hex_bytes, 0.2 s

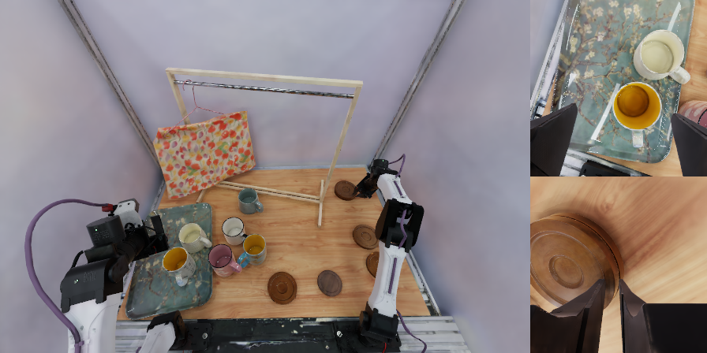R 430 838 609, 3 89 46, 67 32 -67, 15. L -366 592 264, -21 66 72, 96 0 29, 90. Camera 873, -2 75 66, 100 3 0

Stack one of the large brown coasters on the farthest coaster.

8077FA7F27F57E67E6768800800800800800800000
